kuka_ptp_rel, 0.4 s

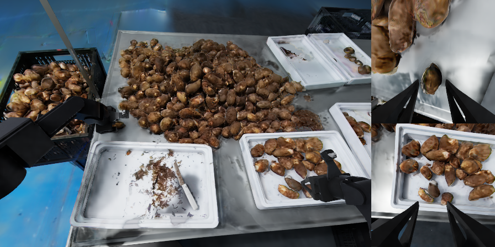R joints 35 79 -31 -66 -75 34 56, 303 -683 143, 39 -1 -92, 9 -99 5, 58. L joints 70 2 -77 20 27 -52 -31, 626 10 19, 23 -24 -94, -97 -8 -22, 53. Camera 185 -206 714, 53 -11 -84, -8 -99 8

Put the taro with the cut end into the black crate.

R: GRIP(58.7)
L: PTP_REL {A1 -0.25, A2 -0.66, A3 0.35, A4 1.01, A5 0.26, A6 0.41, A7 -0.40}
L: GRIP(39.3)
